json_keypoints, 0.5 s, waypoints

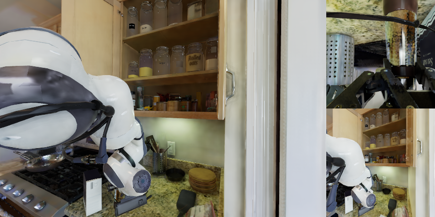R 562 28 125, 46 75 -48, -85 52 1, 39. Camera 44 -480 530, 90 44 0, 44 -90 1
{"arm": {"points": [507.0, -61.9, 182.7, 586.8, 12.9, 125.1, 536.8, 43.5, 125.5]}}

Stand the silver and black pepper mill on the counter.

{"arm": {"points": [503.6, -57.2, 168.6, 565.8, 26.7, 108.6, 548.7, 37.0, 108.6]}}
